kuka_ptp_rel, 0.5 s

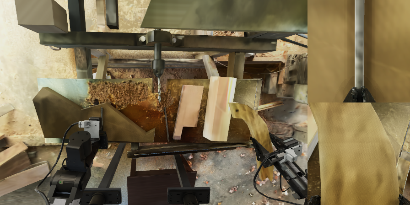R joints -49 111 85 -49 -37 -63, 349 -462 123, 59 25 -77, 34 -94 -4, 61. L joints -7 101 62 -34 -1 -5, 367 179 51, 29 -1 -96, -5 -100 0, 6. Camera 579 -41 637, -17 -1 -99, 0 -100 1

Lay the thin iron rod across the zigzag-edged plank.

R: PTP_REL {A1 0.00, A2 0.00, A3 -0.06, A4 0.00, A5 0.00, A6 0.00}
R: GRIP(43.8)
L: PTP_REL {A1 -0.16, A2 0.21, A3 -0.32, A4 0.18, A5 -0.09, A6 0.09}
L: GRIP(45.7)
